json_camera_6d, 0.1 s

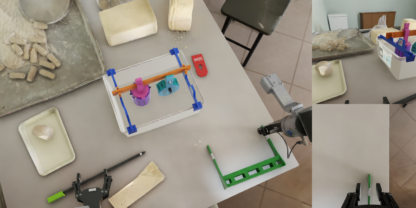R 338 72 942, -7 14 99, 94 -32 12, 31. L -185 209 899, -14 -79 60, 99 -14 5, 70. Camera 968, 0 -33 -94
{"right": {"position": [0.338, 0.072, 0.942], "rotation": [-0.336, -0.936, 0.109, 0.939, -0.323, 0.117], "gripper": 0.031}, "left": {"position": [-0.185, 0.209, 0.899], "rotation": [-0.045, -0.600, -0.798, 0.990, -0.136, 0.047], "gripper": 0.070}}

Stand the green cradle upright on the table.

{"right": {"position": [0.342, 0.078, 0.944], "rotation": [-0.338, -0.931, 0.134, 0.939, -0.325, 0.111], "gripper": 0.031}, "left": {"position": [-0.185, 0.209, 0.899], "rotation": [-0.045, -0.600, -0.799, 0.989, -0.137, 0.047], "gripper": 0.070}}
